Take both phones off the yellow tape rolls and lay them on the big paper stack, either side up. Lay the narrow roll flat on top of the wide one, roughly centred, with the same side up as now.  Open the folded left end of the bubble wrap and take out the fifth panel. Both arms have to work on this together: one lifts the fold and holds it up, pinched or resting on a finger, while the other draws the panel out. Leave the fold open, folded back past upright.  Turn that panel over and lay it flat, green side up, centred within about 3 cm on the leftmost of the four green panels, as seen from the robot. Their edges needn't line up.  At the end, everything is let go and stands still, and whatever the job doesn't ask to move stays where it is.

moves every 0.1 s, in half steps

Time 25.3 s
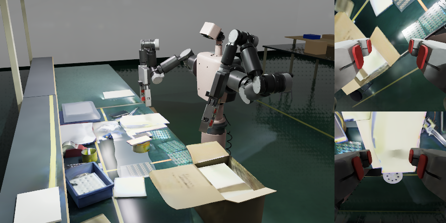C520 R459671782502600500466500594105e472617808 L543632578474596490535519592105e594575553

R499502463498498503500
R494504427497496508500
R494508395494492511500e493486464
R494508373493490512500e494482457
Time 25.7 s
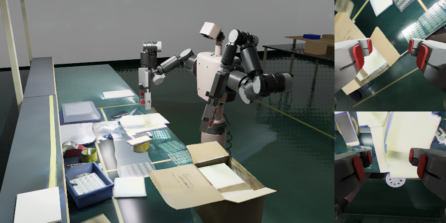C520 R459673764497600497462502592106e471616802 L543632578474596490535519592105e594575553

R491508373494490513500
R492508369494488513500
R492508369494490513500
R493508367493490512500
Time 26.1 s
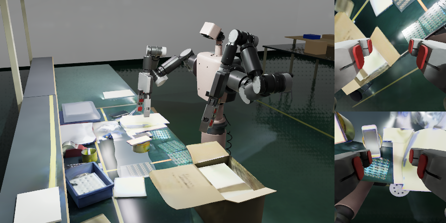C520 R457675736488599492455502589106e473615786 L543632578474596490535519592105e594575553

R493508367493488512500
R494506370494490513500
R494506370494490513500
R493506367494490513500
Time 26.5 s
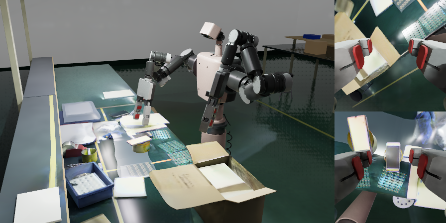C520 R455678707480597486447502585106e478612771 L543632578474596490535519592105e594575553

R492506369494490513500e547492418
R494506370493490512500e553492420
R500506388494492511500
R500504413495494509500
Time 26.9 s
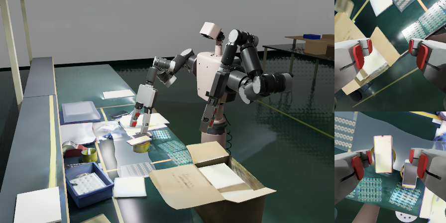C520 R454680681473594480442501581106e487609757 L543632578474596490535519592105e594575553

R498500455498498506500
R499496489
R500496497
R498496499
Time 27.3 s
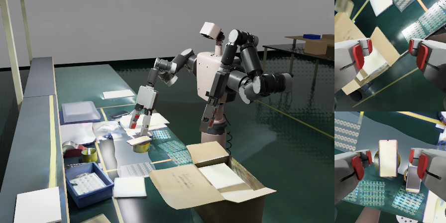C520 R454680677471594479441500581106e489608754 L543632578474596490535519592105e594575553

R498496499
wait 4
R496516499
R494534498
R494544501
R494546501
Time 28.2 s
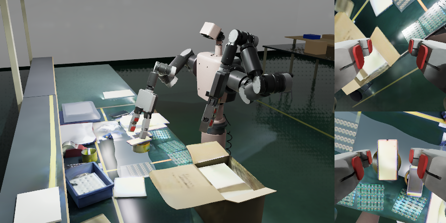C520 R453685677471593479441500581106e489610754 L543632578474596490535519592105e594575553

R497534500e511534499
R500522503e514530496
R506514499
R501504498
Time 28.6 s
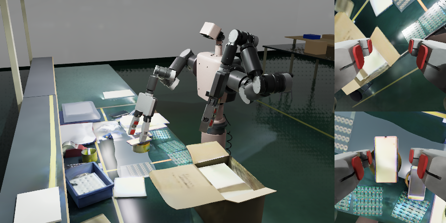C520 R452691677471593479441499581106e491615754 L543632578474596490535519592105e594575553

hold
hold
R502502501
R500504500
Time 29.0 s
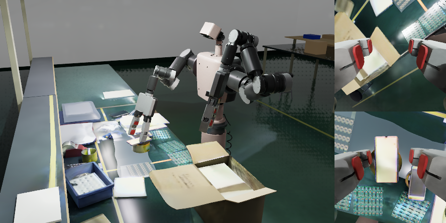C520 R452691677471593479441500581106e491615754 L543632578474596490535519592105e594575553

hold
R502504501
R502506501
R500504500
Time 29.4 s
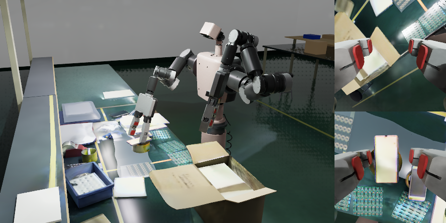C520 R452692677471593479441500581106e491616754 L543632578474596490535519592105e594575553

R500504500e508512496
R500504500e510514497
R503504500
R502504501
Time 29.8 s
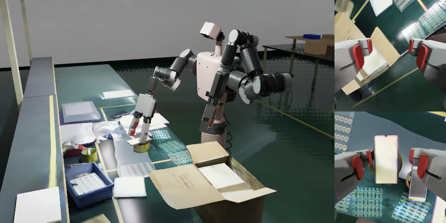C520 R452692677471593479441500581106e492617754 L543632578474596490535519592105e594575553

R500504500
R500504500
R500504500
R500504500
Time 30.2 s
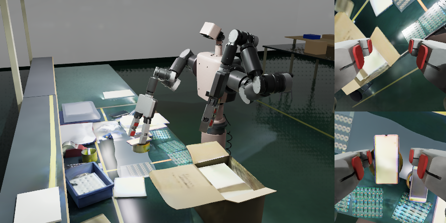C520 R452693677471593479441500581106e492618754 L543632578474596490535519592105e594575553

R500504500
R502504501
R500500500
R500500500
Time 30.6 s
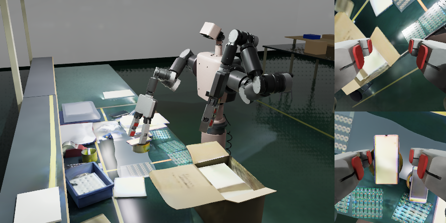C520 R452693676470593479441500581106e492618754 L543632578474596490535519592105e594575553

R502498501
hold
hold
R499498502
R498496503
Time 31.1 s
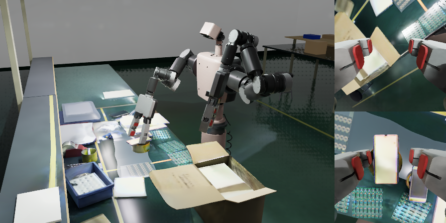C520 R452693677470593479441500581106e492618754 L543632578474596490535519592105e594575553

R493498512501502498493
R488500518502502497493
R485498522501500498495
R483498522501500498492
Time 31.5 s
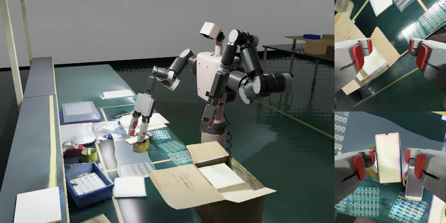C520 R450693681472594480442499581090e490618755 L543632578474596490535519592105e594575553

R486500517
R490498513
R495498506
R499500504501500498495
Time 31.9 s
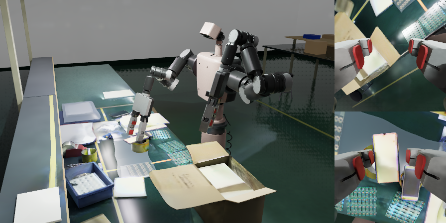C520 R448693683472594481442499581092e489618757 L543632578474596490535519592105e594575553

R500500503501500498495
hold
hold
hold
R513500506500492497500
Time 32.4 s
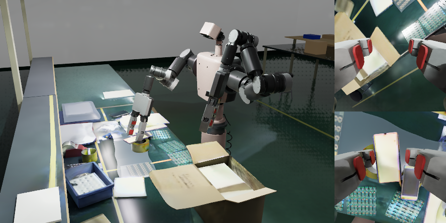C520 R448692683473594481441500580088e489618757 L543632578474596490535519592105e594575553

R525502510501482496500
R516508505501490498500
R503512502
R500516500
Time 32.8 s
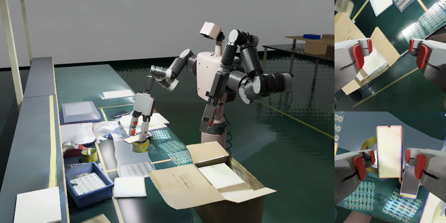C520 R451694684476595479436500577089e488620759 L543632578474596490535519592105e594575553

R500520500
R501512498501500498491
R501504498501500498491
R501500498500500500495
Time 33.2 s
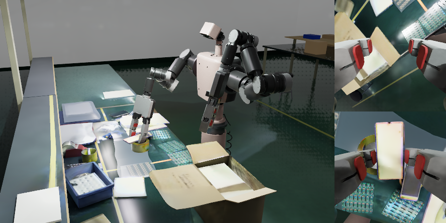C520 R451697684476595480436500577077e488621759 L543632578474596490535519592105e594575553

R501500498
hold
hold
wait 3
R501500498500500500496
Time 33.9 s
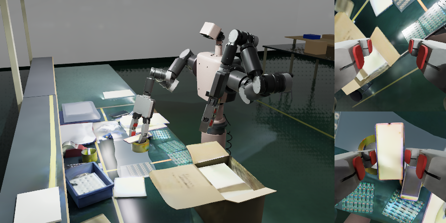C520 R451697684476595480436500577074e488621759 L543632578474596490535519592105e594575553

hold
R500498500500500500506
hold
hold
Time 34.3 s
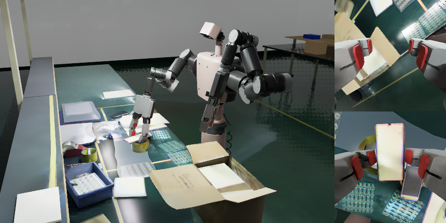C520 R452697684476595480436500577068e489621759 L543632578474596490535519592105e594575553

R500500500500500500505
hold
hold
hold
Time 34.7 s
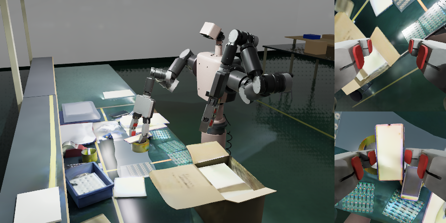C520 R452697684476595480436500577069e489621759 L543632578474596490535519592105e594575553

hold
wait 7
R500490500
R500478500
R500472500
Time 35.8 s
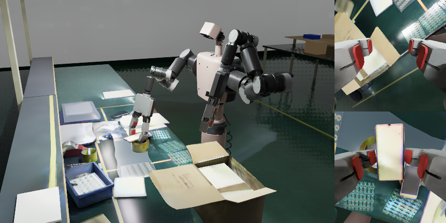C520 R451694684476595480436500577069e488619758 L543632578474596490535519592105e594575553

R500472500
R500484500
R501496498
hold
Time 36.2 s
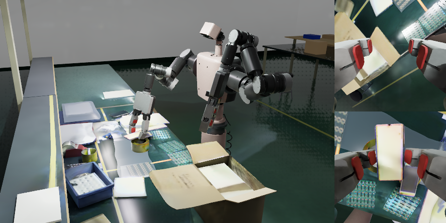C520 R451691684476595480436500577069e488617758 L543632578474596490535519592105e594575553

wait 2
R496494518
R494490536
R489494563500502500500
R484496584500506500500
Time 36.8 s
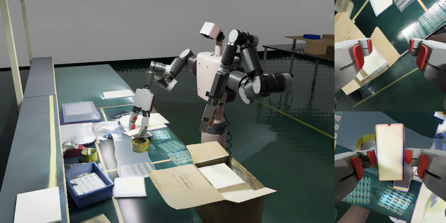C520 R450689694476595480436500577069e485622764 L543632578474596490535519592105e594575553

R482504603501510498500
R481506610500510497500
R479508613501512498500
R478508615501512498500e496542563
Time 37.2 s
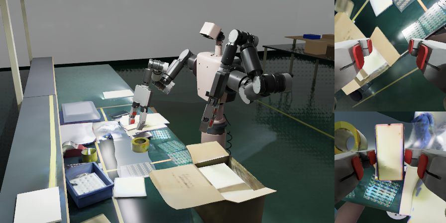C520 R446690718476595483443500582069e481631779 L543632578474596490535519592105e594575553

R480508615501512498500e498538567
R482508613501512498500
R478508618501512498500
R479508616501512498500
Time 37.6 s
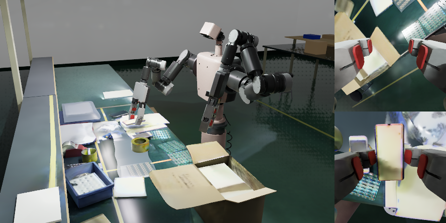C520 R442691740475596485450500586069e481637792 L543632578474596490535519592105e594575553

R479508616501512498500
R479506616500512500500
R481506618501514498500
R480508619501514498500
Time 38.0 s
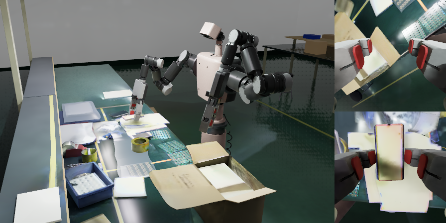C520 R438692768475596488459500591069e483640810 L543632578474596490535519592105e594575553

R480508615501512498500
R481510610501510498500
R485518590501508498500
R487526577503506500500
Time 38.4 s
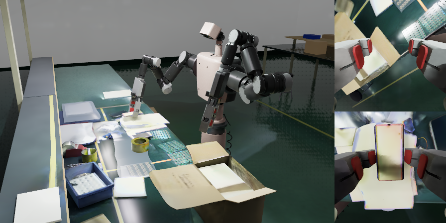C520 R434695787475596490464500593069e487641823 L543632578474596490535519592105e594575553

R492524555
R496522540
R499514520
R501504506
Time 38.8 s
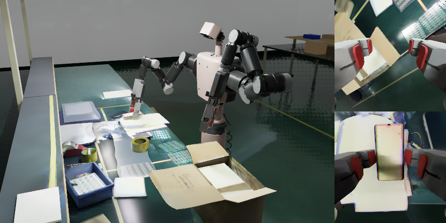C520 R433699795476597491465500594069e492643828 L543632578474596490535519592105e594575553

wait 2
R500502500
R500504500
R500504500
hold
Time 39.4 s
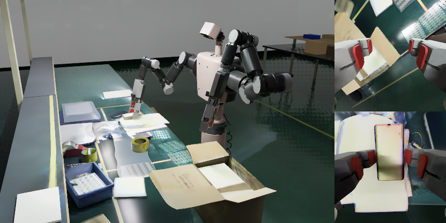C520 R433700795476597491464500593069e492643829 L543632578474596490535519592105e594575553

R500504500e502492520
R500504500e504490524
R500506503
hold
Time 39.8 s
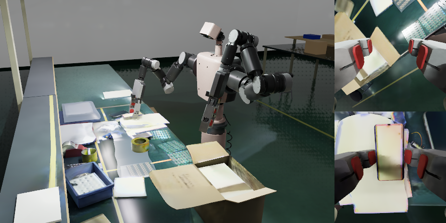C520 R433700795475597491465500594069e492642831 L543632578474596490535519592105e594575553

R502504501
R500504500
R500504500
Re503494515
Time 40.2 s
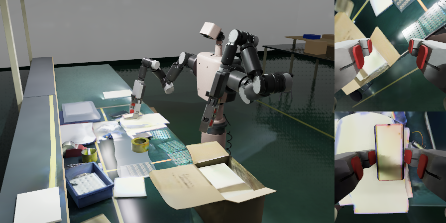C520 R433701795476597491465500594069e493642832 L543632578474596490535519592105e594575553

R500504500e502492517
R500506503
R500500500
R500500500
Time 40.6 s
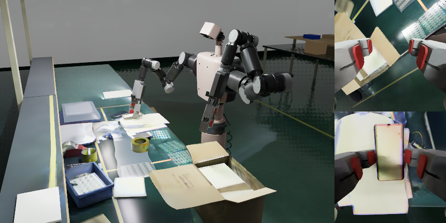C520 R433701795475596491465500594069e493641834 L543632578474596490535519592105e594575553

hold
R502500501
R502498501
hold
hold
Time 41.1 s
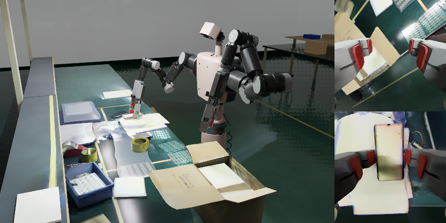C520 R433701796475596491465500594069e493641834 L543632578474596490535519592105e594575553

hold
R500498500500500500506
R500498500500500500506
R500498500500500500508
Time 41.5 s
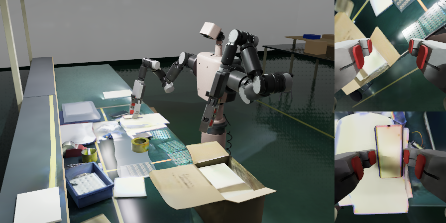C520 R433701796475596491465500594072e493641834 L543632578474596490535519592105e594575553

R501496498500500500507
R501480498500500500508
R501464498500500500505
R504458472501498498500
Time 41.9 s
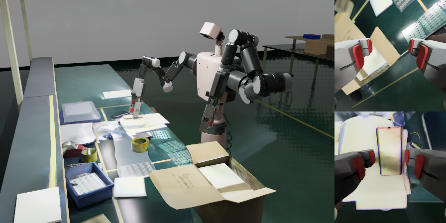C520 R434696795476597492464499593084e490638831 L543632578474596490535519592105e594575553

R509458446502496497500
R518472412502494494507
R526490387503494492506
R527494376503490492505
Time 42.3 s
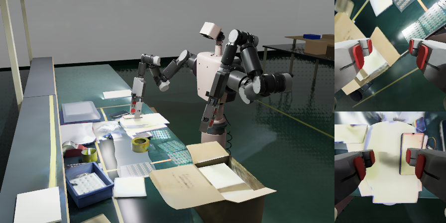C520 R438692779481598493461499592090e481634820 L543632578474596490535519592105e594575553

R526496377502490491500
R529496377503492492505
R531496377503492492500
R531496377505490491500
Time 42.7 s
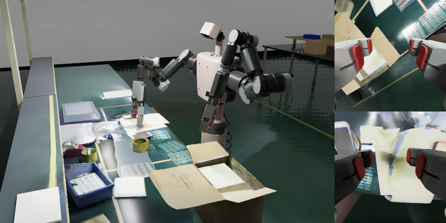C520 R445692749489599495455499589096e476628795 L543632578474596490535519592105e594575553

R529496380505492491500
R529494380505492491507
R529494380505492491507
R526496400503494492500
